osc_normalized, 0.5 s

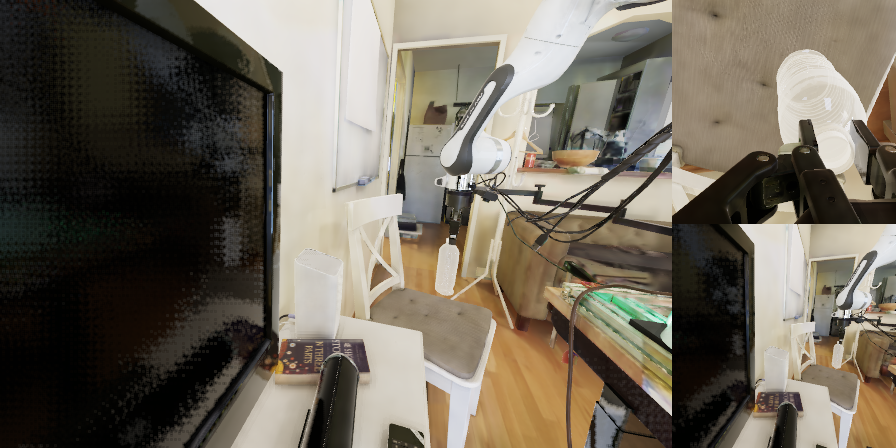R 307 -434 193, -2 -2 -100, 22 97 -2, 26. Camera 507 453 445, 21 -94 -25, -97 -23 4

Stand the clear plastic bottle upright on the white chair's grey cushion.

[-0.064, -0.160, -0.425, -0.001, -0.003, -0.005, 1.00]
